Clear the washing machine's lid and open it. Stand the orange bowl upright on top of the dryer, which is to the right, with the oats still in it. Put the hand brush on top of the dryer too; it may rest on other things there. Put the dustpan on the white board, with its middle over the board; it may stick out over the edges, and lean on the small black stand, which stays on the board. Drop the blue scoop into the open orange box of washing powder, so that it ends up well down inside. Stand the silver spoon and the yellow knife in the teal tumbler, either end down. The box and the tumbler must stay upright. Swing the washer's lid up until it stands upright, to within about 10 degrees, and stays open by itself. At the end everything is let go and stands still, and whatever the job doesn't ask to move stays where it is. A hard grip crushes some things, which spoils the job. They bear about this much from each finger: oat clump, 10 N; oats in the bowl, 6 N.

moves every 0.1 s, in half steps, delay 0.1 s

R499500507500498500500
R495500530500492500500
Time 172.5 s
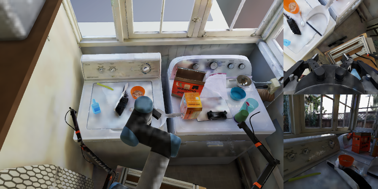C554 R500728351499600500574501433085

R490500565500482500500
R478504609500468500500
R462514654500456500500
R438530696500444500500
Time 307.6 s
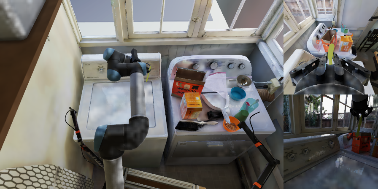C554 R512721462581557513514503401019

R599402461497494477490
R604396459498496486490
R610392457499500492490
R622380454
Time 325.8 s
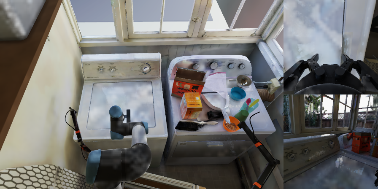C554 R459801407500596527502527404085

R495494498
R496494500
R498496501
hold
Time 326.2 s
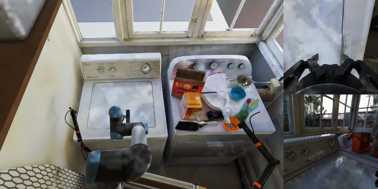C554 R459801407499596528502528404085

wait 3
R501522502
R500560506
R500580506
R502574504
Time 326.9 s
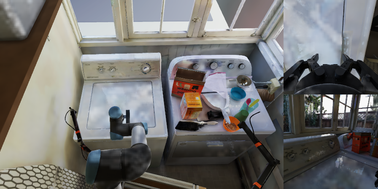C554 R459804408499596528502528404085

R501554502
R502534499
R501520497
R501514497
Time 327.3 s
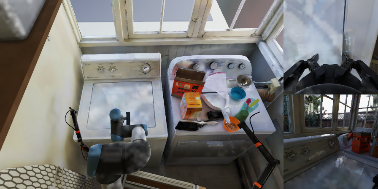C554 R459809408499596529502529404085

R501510497
R501508497
R502506499
hold
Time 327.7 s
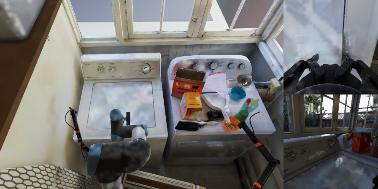C554 R459810408499596528502528404085

hold
hold
R501504502
R501510502
R500512504
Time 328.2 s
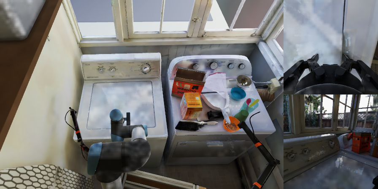C554 R459811408499596528502528404085

R500510506
R500506511
R499504513
R500496515
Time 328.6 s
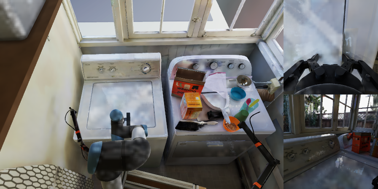C554 R459812408499596528502528404085

R501490517
R500486515
R500482515
R501476517
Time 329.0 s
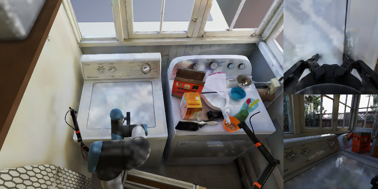C554 R459812409500596527502527404085

R501470519504500500500
R501462517513500501500
R500454515520500501500
R501442513529500501500
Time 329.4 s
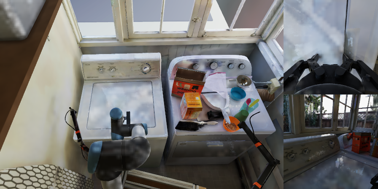C554 R459811409499596527502527404085

R500432511538500502500
R500422506544500501500
R500416504550500501500
R502410504553500502500
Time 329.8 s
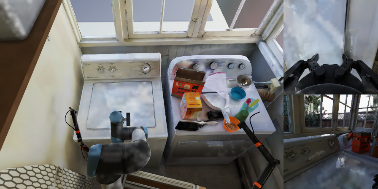C554 R459806409499592539502540408085

R501406502555500501500
R501404502552500500500
R501402502552500500500
R501400502548500500500
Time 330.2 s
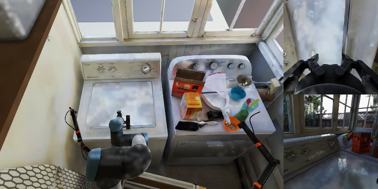C554 R459798408498583555502555417085

R502400504546500501500
R500400506541500500500
R500398506539500501500
R500396511537500500500
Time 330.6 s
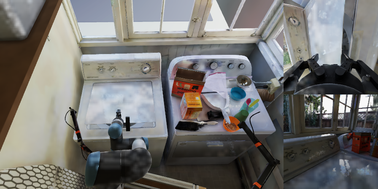C554 R459787408498571570502570429085

R500394515535500501500
R499392520530500500500
R500390526526502500500
R500410522520502501500
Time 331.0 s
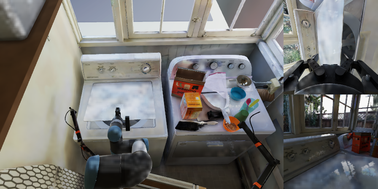C554 R459777410497563578502578437085

R499430520515502500500
R500450515511500500500
R500464511509500501500
R499470509506500500500
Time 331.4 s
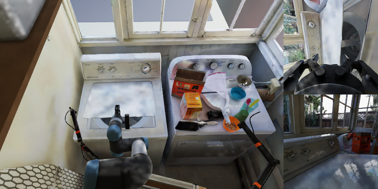C554 R459772411498560580501580440085

R501474508506500500500
R501476508506500500500
R501476508
R501476508
R500460515509500501500
R500444522511502500500
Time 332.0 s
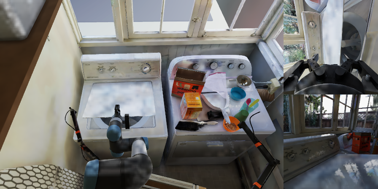C554 R459771411498559580502580441085

R501424530512502502500
R500408537512502502500
R501394545511500500500
R499382550511500500500
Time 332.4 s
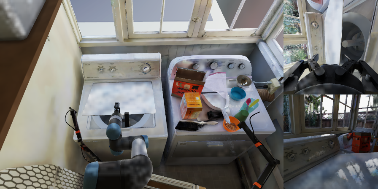C554 R459766413498557582501582443085

R500370558511500500500
R500362567511500500500
R500352578511500500500
R500346584511500500500
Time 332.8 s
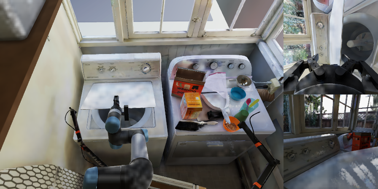C554 R458753420498555583501583445085

R500376567509500501500
R499374576509500501500
R500372584509500501500
R499366602511500500500
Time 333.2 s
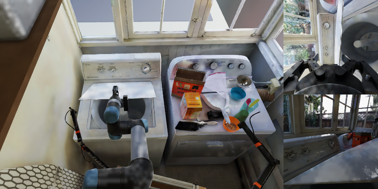C554 R458738430498553585501585447085

R500362615511500500500
R499390593509500501500
R500394600509500501500
R500396606509502501500
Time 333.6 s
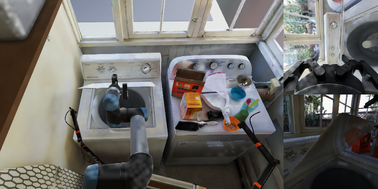C554 R458724442498550587502587450085

R499392619511502500500
R498388633512502502500
R500406615511500500500
R499424593509500501500
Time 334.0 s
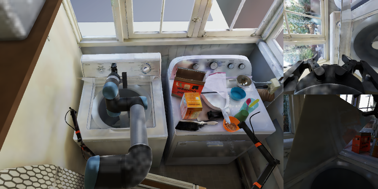C554 R458712456498547588501588453085

R500444574507500501500
R500456558506500500500
R500462552
R500464548
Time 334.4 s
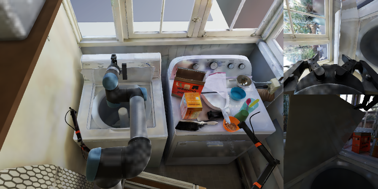C554 R457707465498545590501590456085

R499466546504500500500
R502472536
R502474536
R500474537504500500500
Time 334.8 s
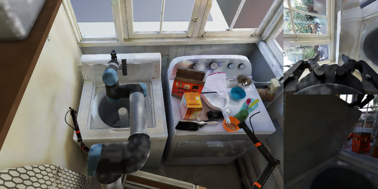C554 R457704470498544590501590457085

R502472540
R500472543506500500500
R501472545506500500500
R501472545507500501500
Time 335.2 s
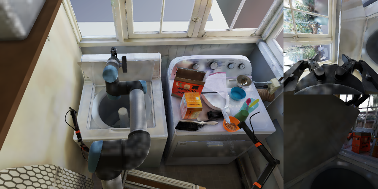C554 R457701475498542591501591458085

R499472546507500501500
R502476536
R500476537
R500478537
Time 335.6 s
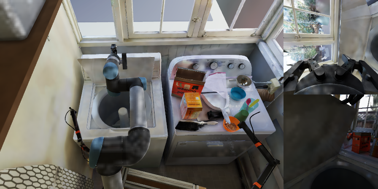C554 R457699480497540592501592460085

R500478541504502500500
R500476543
R499476546
R500476548504500500500
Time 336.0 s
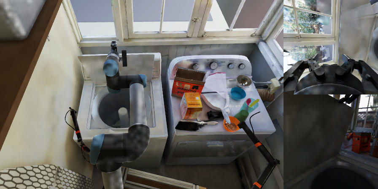C554 R457698484498539592501592461085

R500476548
R500480537
R500482537504500500500
R500484537
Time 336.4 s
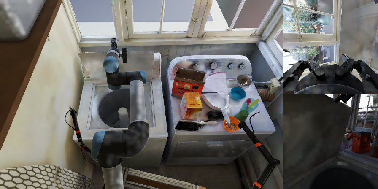C554 R457695490498538593501593462085

R500484541506500500500
R499484544
R499482546
R500482548504500500500
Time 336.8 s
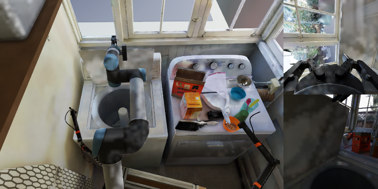C554 R457694495498536593501593464085

R499484546
R499484546504500500500
R500484548
R500484548506500500500
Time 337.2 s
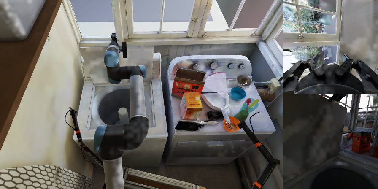C554 R457693500498535594501594465085

R500484548506500500500
R500484548506500500500
R499486539
R499488539
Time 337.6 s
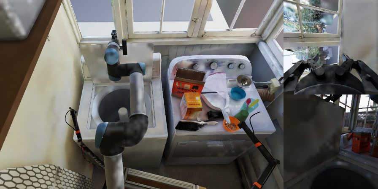C554 R457692506498533594501594467085

R500490541
R500490543
R501490534
R503460490
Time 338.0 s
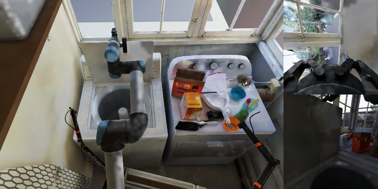C554 R456692511498532595501595468085

R503428445
R503400408
R503376380
R502396400
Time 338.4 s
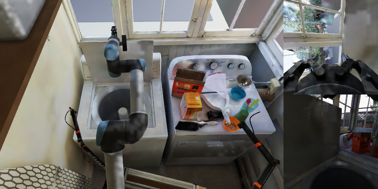C554 R457684505498532595501595468085

R502424426
R501452454
R500470474
R498480484
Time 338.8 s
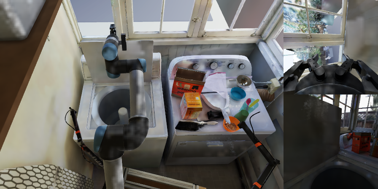C554 R457677497498532595501595468085

R498484490
R499488492
R498492494
R497496497
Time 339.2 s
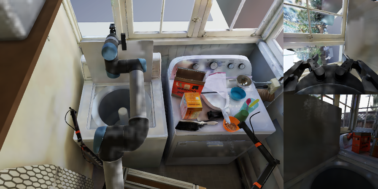C554 R457675496498532595501595468085

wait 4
R501502502
R501502502
R502502504
R502502504
R501502502
R501504502
R501504502
hold
hold
hold
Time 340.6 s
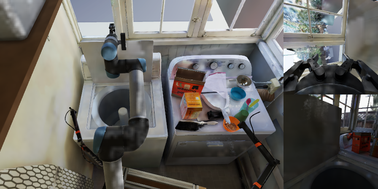C554 R457675496498532595501595468085

hold
hold
hold
hold
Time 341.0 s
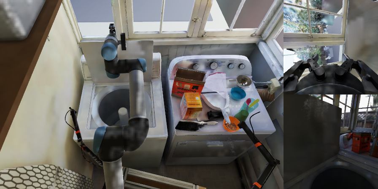C554 R457675496498532595501595468085

hold
hold
hold
hold
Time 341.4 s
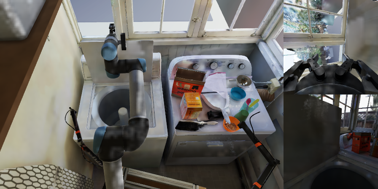C554 R457675496498532595501595468085

hold
hold
hold
hold
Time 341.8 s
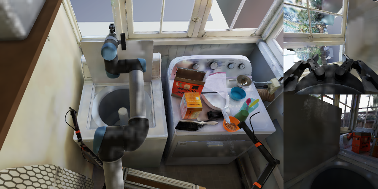C554 R457675496498532595501595468085

done
